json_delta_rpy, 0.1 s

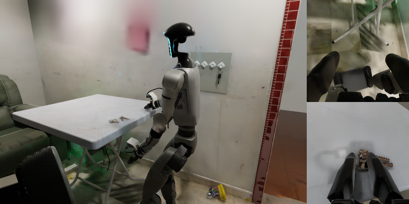R 315 -296 19, 85 -32 -43, -36 -93 -1, 16. L 242 65 -173, 60 -30 -74, -23 -95 20, 72. Camera -202 890 416, 35 -90 -27, -93 -37 0

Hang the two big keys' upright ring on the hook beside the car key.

{}
